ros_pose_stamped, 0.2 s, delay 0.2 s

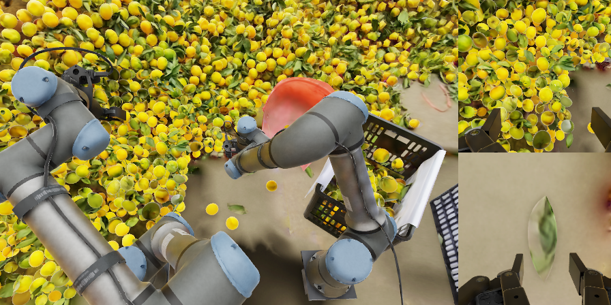R 520 -62 87, -1 0 -100, 100 8 -1, 47. L 378 376 609, 47 -2 -88, 0 -100 2, 87. Camera -159 30 1239, 55 -2 -84, -3 -100 0
right_pose: {position: {x: 0.5203, y: -0.0623, z: 0.0874}, orientation: {x: -0.678, y: -0.735, z: 0.004, w: 0.001}}
right_gripper: {position: 0.0475}
left_pose: {position: {x: 0.3778, y: 0.3764, z: 0.6086}, orientation: {x: 0.970, y: 0.001, z: 0.241, w: 0.011}}
left_gripper: {position: 0.0871}

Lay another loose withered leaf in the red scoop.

right_pose: {position: {x: 0.5200, y: -0.0638, z: 0.0161}, orientation: {x: -0.677, y: -0.736, z: 0.004, w: 0.001}}
right_gripper: {position: 0.0473}
